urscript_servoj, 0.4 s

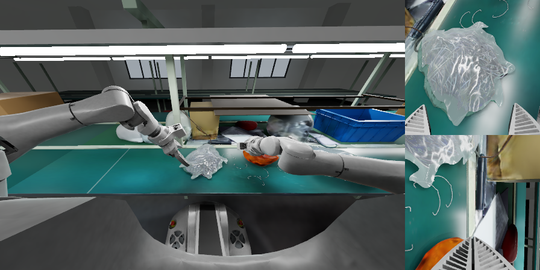R joints -48 -72 -60 -144 -23 -67 31, 349 -240 159, 82 0 -58, 58 0 82, 0. L joints 22 72 57 -137 -60 70 -16, 250 130 168, 40 -34 -85, -88 -41 -25, 119. Base. Camera -245 25 580, 87 0 -49, 0 -100 -1
servoj([-0.8463, -1.2618, -1.0432, -2.5065, -0.3994, -1.1720, 0.5496]) # right
rq_move(255) # right
servoj([0.3790, 1.2513, 0.9985, -2.3870, -1.0550, 1.2288, -0.2737]) # left
rq_move(2) # left
set_base([0.000, 0.000, 0.0000])

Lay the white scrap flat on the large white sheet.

set_base([0.017, -0.009, 0.0000])
